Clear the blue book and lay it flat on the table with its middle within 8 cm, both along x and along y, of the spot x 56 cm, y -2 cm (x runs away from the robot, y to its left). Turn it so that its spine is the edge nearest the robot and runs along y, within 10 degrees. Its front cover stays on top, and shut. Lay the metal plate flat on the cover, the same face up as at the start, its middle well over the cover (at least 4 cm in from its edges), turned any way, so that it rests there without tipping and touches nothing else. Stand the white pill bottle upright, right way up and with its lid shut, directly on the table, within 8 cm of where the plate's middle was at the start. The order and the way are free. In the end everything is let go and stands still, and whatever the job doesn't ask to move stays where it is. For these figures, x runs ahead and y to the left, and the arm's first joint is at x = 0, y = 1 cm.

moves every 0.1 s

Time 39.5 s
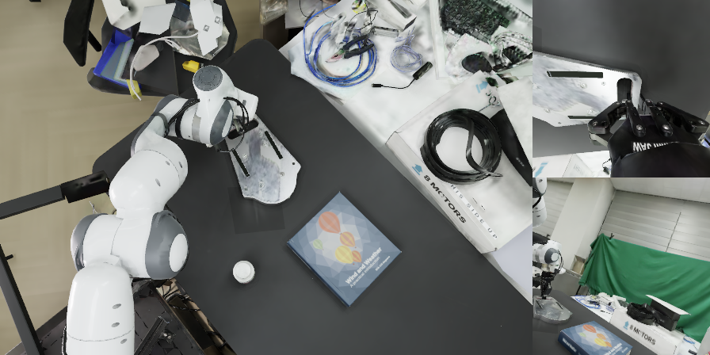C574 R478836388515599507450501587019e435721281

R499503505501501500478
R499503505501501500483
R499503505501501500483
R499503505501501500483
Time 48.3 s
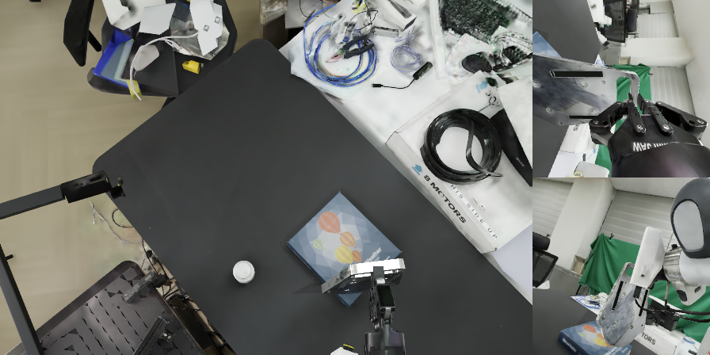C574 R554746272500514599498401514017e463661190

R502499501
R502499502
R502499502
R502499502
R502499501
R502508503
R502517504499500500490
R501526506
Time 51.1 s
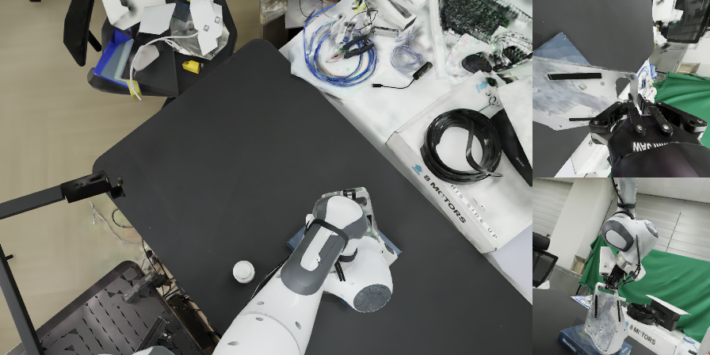C574 R545779319500573568489433573017e470666217

R503551514477501490490
R504554511476501489490
R505557509476501489490
R506554506477501489490
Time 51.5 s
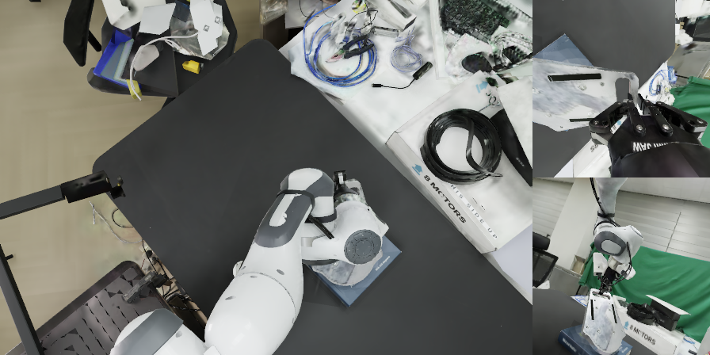C574 R542790327501586552487449585017e470671229

R508557503477500488490
R509558501477500487490
R510555499479499488490
R509556498479497489490
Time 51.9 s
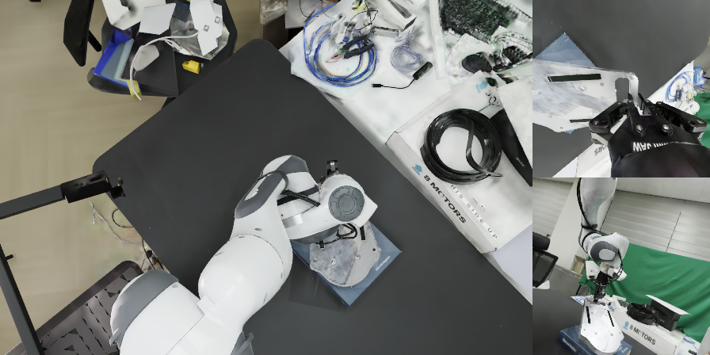C574 R541803332506594534488467594017e468678243

R510553496480496490490
R511544493483496490490
R512539491485496491490
R511536489486495491490
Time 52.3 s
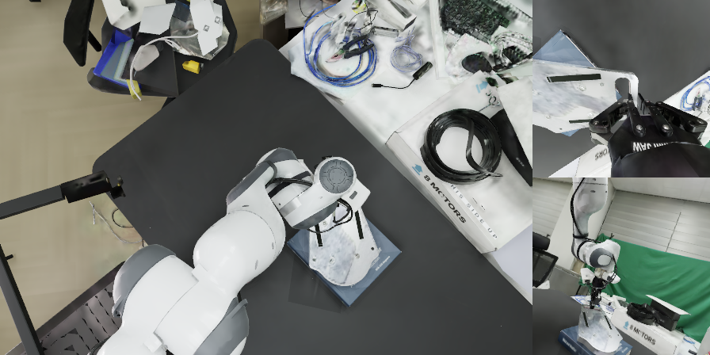C574 R541813335509597521488481597017e466685253

R511528487489495492490
R511527487490494492490
R510525487490494492490
R510525486490494492490
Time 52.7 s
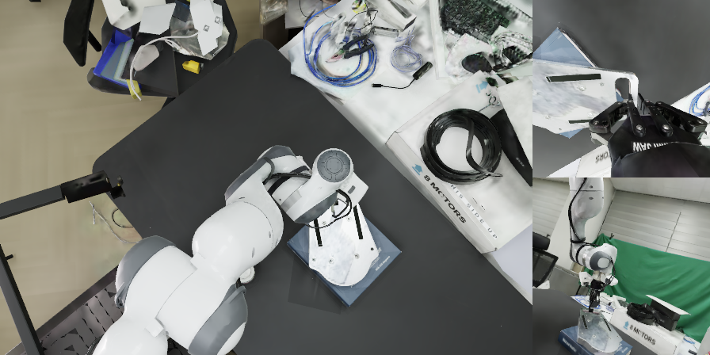C574 R541818335510598514488487598017e465689257

R509521486491494492490
R509520486492494492490
R509519486492493493490
R509520486491493493490
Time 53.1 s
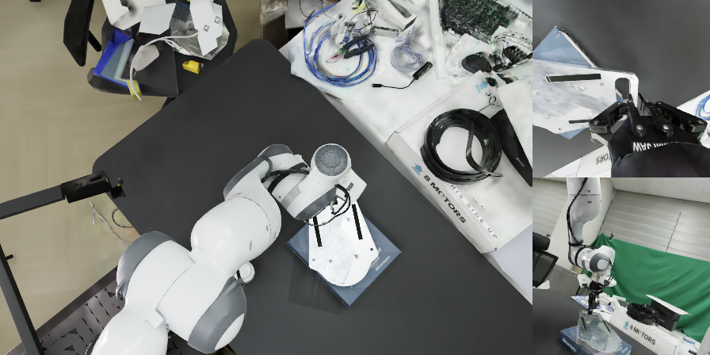C574 R541821335510599510488491599017e464692260

R509520486491493493490
R509519487491493492490
R509516487493493492490
R509513487494493493490
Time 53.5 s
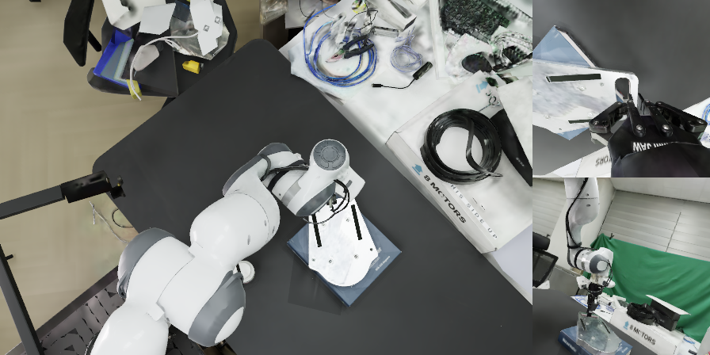C574 R541823335511599506488495599017e464695261

R509511486495493493490
R509510486495493493490
R509510486495493493490
R509510486495493493490
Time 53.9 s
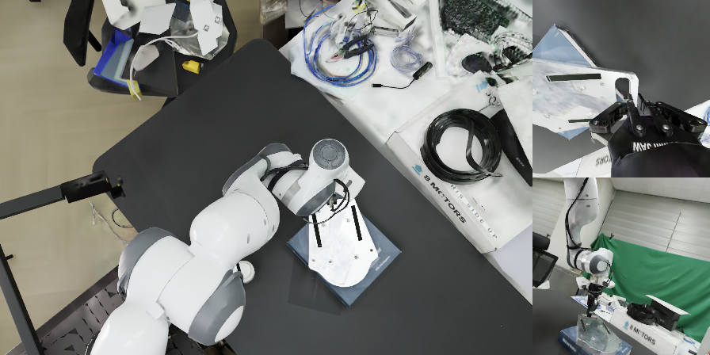C574 R542824335512599505487497599017e464695262

R508508488496494494490
R507507490498495495490
R507507490498495495490
R507507490498495495490
R507507490498495495490
R505507494498495495490
R503507498498495496490
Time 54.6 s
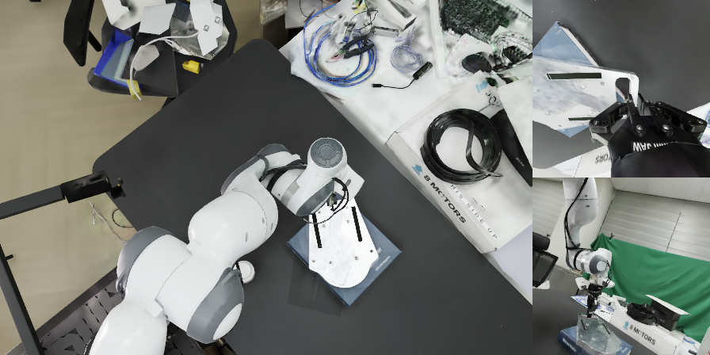C574 R542824334513599504486498599017e463695262

R503507498498495496517
R503507498499496496517
R503507498499496496517
R501507499499495497510
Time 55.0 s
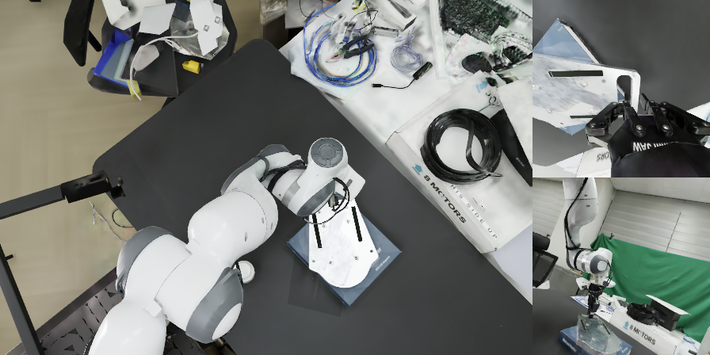C574 R543824334514599503486499599033e463695263

R499508500499495497500
R497509501499495497500
R497509501500496498500
R498508500500497498500
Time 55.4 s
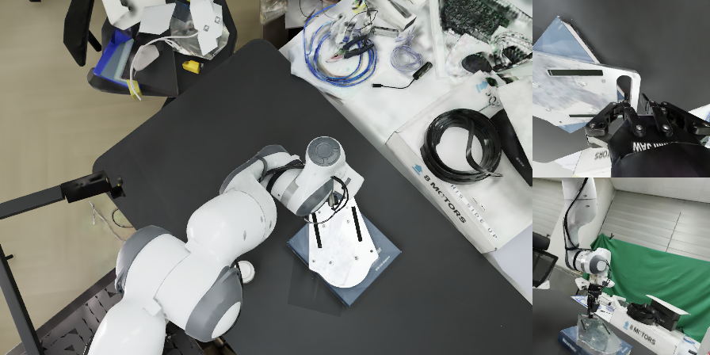C574 R543824334516599502484500599034e463696263

R499507499
R501504499
hold
hold
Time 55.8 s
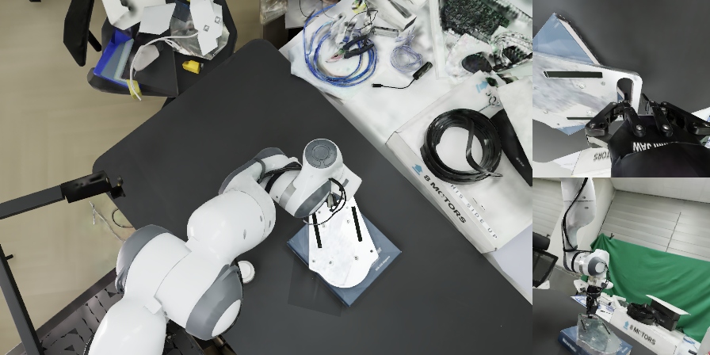C574 R542826334517599503483500598034e462696263

R501477500
R500456500
R494438495500499501540
R485427488499499502540
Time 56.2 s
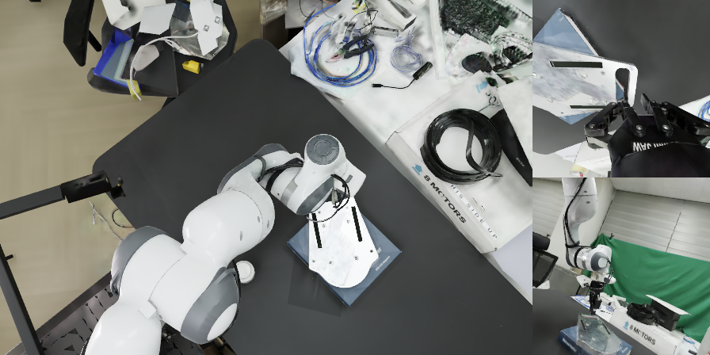C574 R545817335520598504482499598041e461692261

R471441475498496504540
R460459464497494506540
R455477459496493507534
R453489455496492507525
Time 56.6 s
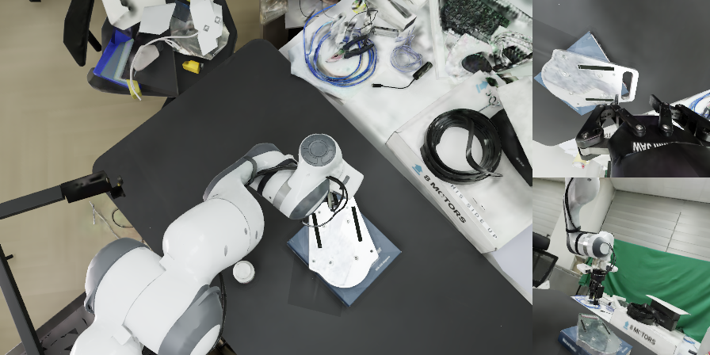C574 R538805329517598504477500597076e456680255

R453493456497492506516
R454494459498492505507
R454494461499492505500
R454493462499492504500
